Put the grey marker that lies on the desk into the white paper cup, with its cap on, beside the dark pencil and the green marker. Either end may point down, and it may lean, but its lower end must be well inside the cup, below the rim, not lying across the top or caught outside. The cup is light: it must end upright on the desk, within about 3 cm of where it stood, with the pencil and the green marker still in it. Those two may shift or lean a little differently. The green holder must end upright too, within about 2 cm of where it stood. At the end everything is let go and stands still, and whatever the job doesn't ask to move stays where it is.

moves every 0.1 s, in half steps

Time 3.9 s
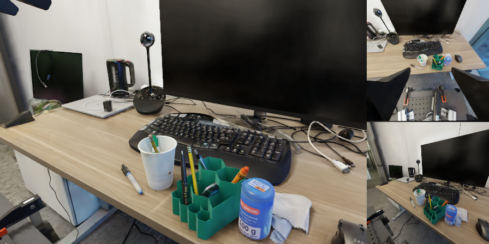C522 R461495322551561560577498436087

R503506507
R513522525496494499500
R524548548492486498500
R535576567490478498500
R538600578488472497500
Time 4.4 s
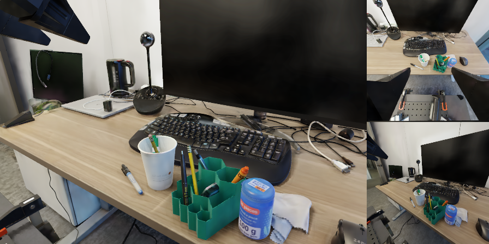C522 R467507332545564562583495445087

R540622582488470497500
R536642581487466495500
R527658573489464496500
R518668561489462496500
R507670544491462496500
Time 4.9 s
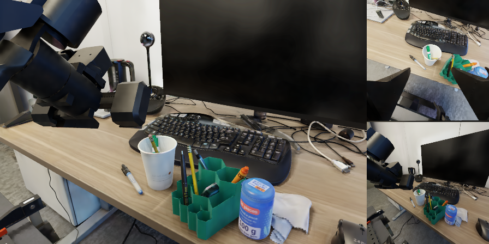C522 R473545349526570566596489474087

R496664530493464496500
R486652515497468497500
R478632506498472498500
R476608497498476498500
R480578496499482496500
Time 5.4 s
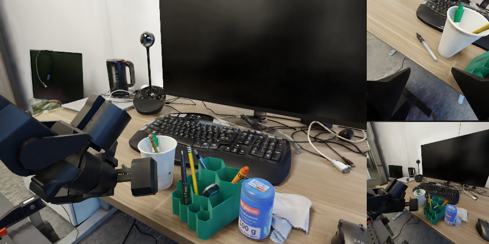C522 R469579351511572569599487498087

R488544497500488498500
R496516499
hold
hold
hold
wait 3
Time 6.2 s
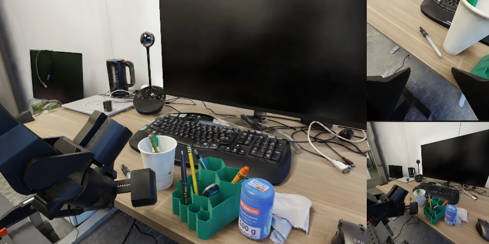C522 R468583351508572569599487502087

R504502511500500500460
R508504522500500500460
R511502527500500498462
R511504525498500500484
R511504525498498500505
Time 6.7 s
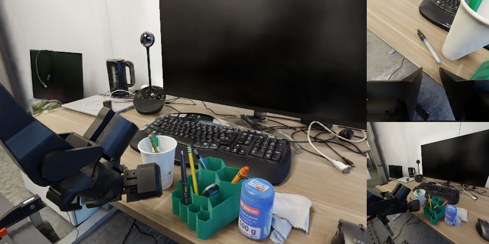C522 R470583356508572569599486503034

R511504525
R511504525
R511504527500498498500
R511506527
R511506525
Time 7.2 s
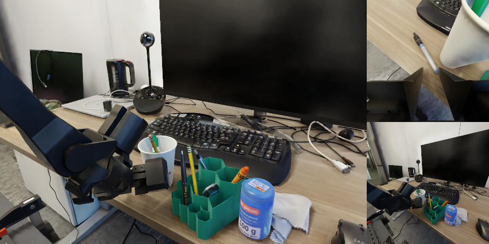C522 R472585363508571569599485504032

R509512524
R509514523
R507516516
R504516509
R501512504
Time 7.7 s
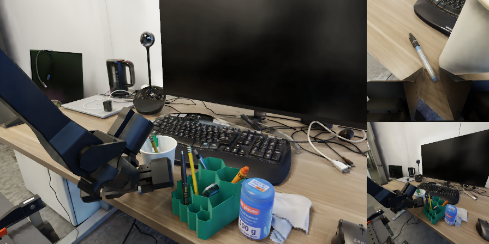C522 R474587367508571570599485504032

R502512502
R500508500500500500469
R498508498500500502469
R500500500500500500500
R500500500500500500511
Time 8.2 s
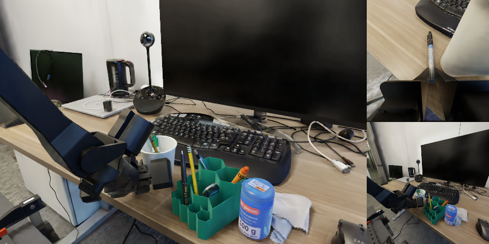C522 R473588367506571570599486505008

R498502500500500500511
R500504498500500500510
R497504497
R497504497
R498504498
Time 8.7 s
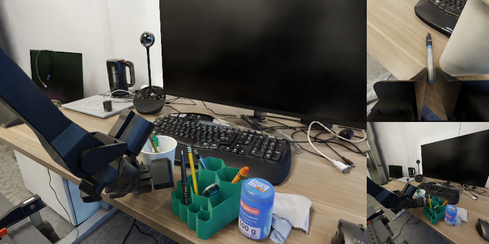C522 R474587367507570571599485505017

R498504498
R498506500500500502483
R498508498500500502483
R500506498498500500493
R500504500498500500493
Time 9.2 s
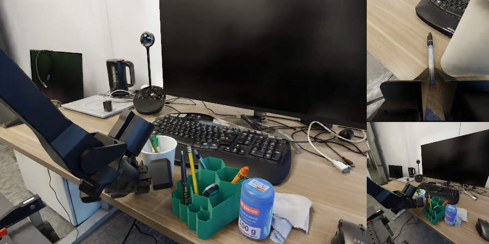C522 R473588367506570571599486506008

R499488494500502500493
R499474487
R494452472
R493430466
R495452476
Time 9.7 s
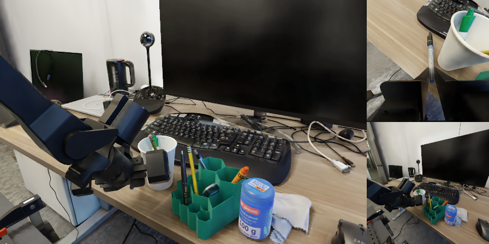C522 R472579362507571570599486504008

R497482493
hold
hold
R502496502
R502496502
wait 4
R498482491498498491493
R493464484498498483493
